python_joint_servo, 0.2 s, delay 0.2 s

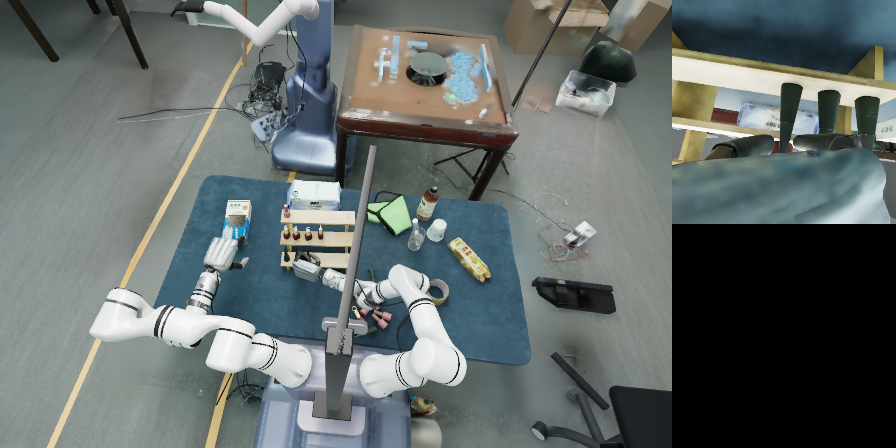R joints 87 -113 -1 -59 -69 48 -85, 432 145 112, 86 5 -51, -14 98 -13, 17, tips -2 102 117, -12 123 141, -19 82 91, -37 86 78, -52 84 64. L joints -7 -47 -1 -124 88 87 20, 324 328 297, 46 -39 -80, 89 22 40, 27, tips -30 93 118, -27 116 153, -7 83 92, 3 93 75, 22 92 73. Camera -185 -1 1327, 54 4 -84, 10 -99 2
right.servo_j([1.516, -1.980, -0.014, -1.023, -1.211, 0.846, -1.482])
right.gripper.move(0.017)
right.move_thumb(-0.002, 0.102, 0.117)
right.move_index(-0.012, 0.123, 0.141)
right.move_middle(-0.019, 0.082, 0.091)
right.move_ring(-0.037, 0.086, 0.078)
right.move_little(-0.052, 0.084, 0.064)
left.servo_j([-0.129, -0.818, -0.013, -2.169, 1.530, 1.517, 0.341])
left.gripper.move(0.027)
left.move_thumb(-0.030, 0.093, 0.118)
left.move_index(-0.027, 0.116, 0.153)
left.move_middle(-0.007, 0.083, 0.092)
left.move_ring(0.003, 0.093, 0.075)
left.move_little(0.022, 0.092, 0.073)

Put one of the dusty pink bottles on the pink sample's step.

right.servo_j([1.293, -1.785, 0.011, -1.494, -1.162, 1.078, -1.574])
right.gripper.move(0.031)
right.move_thumb(-0.003, 0.100, 0.120)
right.move_index(-0.012, 0.125, 0.142)
left.servo_j([-0.222, -1.119, -0.010, -2.048, 1.535, 1.434, 0.595])
left.gripper.move(0.031)
